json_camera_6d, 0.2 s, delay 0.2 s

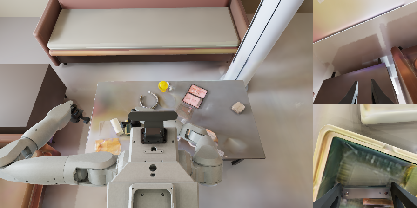R -176 179 1463, -22 58 79, -41 -79 46, 63. L -559 112 1366, -14 44 89, -38 80 -46, 18. Camera 1382, -1 -50 -86
{"right": {"position": [-0.176, 0.179, 1.463], "rotation": [-0.887, 0.218, -0.407, -0.406, -0.788, 0.462], "gripper": 0.063}, "left": {"position": [-0.559, 0.112, 1.366], "rotation": [0.913, 0.403, -0.056, -0.383, 0.803, -0.456], "gripper": 0.018}}

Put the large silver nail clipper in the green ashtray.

{"right": {"position": [-0.159, 0.152, 1.428], "rotation": [-0.878, 0.242, -0.413, -0.430, -0.776, 0.462], "gripper": 0.065}, "left": {"position": [-0.559, 0.112, 1.366], "rotation": [0.913, 0.404, -0.056, -0.384, 0.803, -0.456], "gripper": 0.018}}
